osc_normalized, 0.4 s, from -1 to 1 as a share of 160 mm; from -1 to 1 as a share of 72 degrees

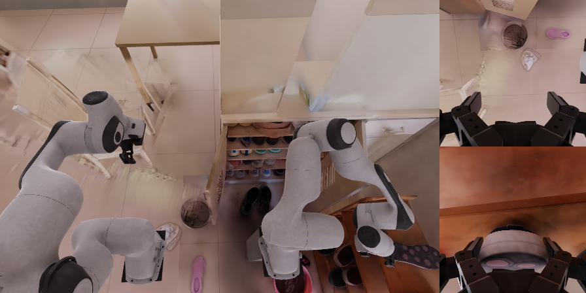R -58 -781 24, -11 -68 -73, 99 -16 -1, 74. L 326 303 295, -2 0 -100, -100 2 2, 85. Camera -99 -42 1089, 48 -1 -87, -3 -100 -1

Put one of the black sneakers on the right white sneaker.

[0.000, -0.001, 0.185, -0.004, -0.001, -0.001, 0.01, 0.000, 0.000, 0.000, 0.000, 0.000, 0.000, -1.00]
